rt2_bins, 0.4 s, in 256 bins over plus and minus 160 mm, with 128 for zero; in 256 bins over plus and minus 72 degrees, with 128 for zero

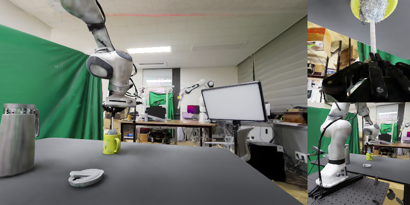R 679 48 192, 54 46 -71, -65 76 0, 6. Camera 54 -360 206, 96 27 8, 27 -96 1

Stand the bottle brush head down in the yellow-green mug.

0 128 128 126 128 128 128 254
